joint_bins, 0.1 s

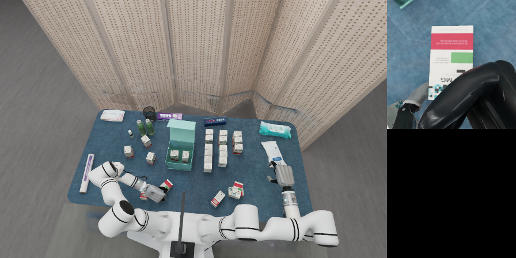R joints -1 -56 4 -94 -93 86 9, 301 -421 263, 36 58 -73, 89 1 45, 50, tips -22 92 128, -32 138 135, -30 88 80, -45 93 66, -61 88 57. L joints -46 -92 20 -49 152 77 43, 213 172 24, 39 -19 -90, -61 -78 -10, 44, tips -5 86 131, 11 128 144, 18 90 83, 33 90 74, 51 91 69. Camera -86 -44 1317, 50 4 -86, 7 -100 0

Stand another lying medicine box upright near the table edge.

128 128 128 128 128 128 128 141 128 128 128 128 128 128 128 128 128 128 128 128 128 128 128 125 136 128 116 128 124 130 69 128 128 128 128 128 128 128 128 128 128 128 128 128 128 128
